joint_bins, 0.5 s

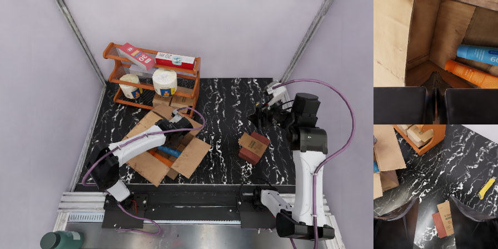R joints -6 59 82 -54 -36 -20, 263 -236 353, 74 52 -42, 58 -82 0, 44. L joints -49 94 73 -62 -42 -19, 264 164 142, 56 37 -74, -26 -77 -58, 0. Camera -159 2 975, 51 3 -86, 1 -100 -2

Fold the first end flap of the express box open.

128 128 128 128 128 128 125 128 128 128 129 128 128 0
